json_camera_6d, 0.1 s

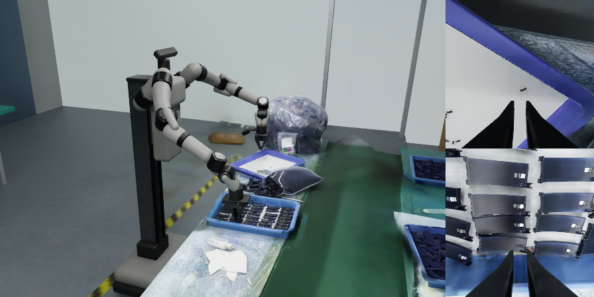R 61 275 1557, 9 93 35, 96 1 -28, 13. L 216 -4 2227, 0 94 35, 17 -34 92, 11. Camera 836, 0 -94 -34
{"right": {"position": [0.061, 0.275, 1.557], "rotation": [0.266, -0.357, 0.895, 0.960, 0.014, -0.279], "gripper": 0.013}, "left": {"position": [0.216, -0.004, 2.227], "rotation": [-0.985, -0.057, 0.161, 0.170, -0.342, 0.924], "gripper": 0.011}}

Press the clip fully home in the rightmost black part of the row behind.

{"right": {"position": [0.059, 0.243, 1.549], "rotation": [0.261, -0.350, 0.900, 0.962, 0.014, -0.274], "gripper": 0.014}, "left": {"position": [0.217, -0.004, 2.225], "rotation": [-0.985, -0.062, 0.160, 0.172, -0.342, 0.924], "gripper": 0.012}}
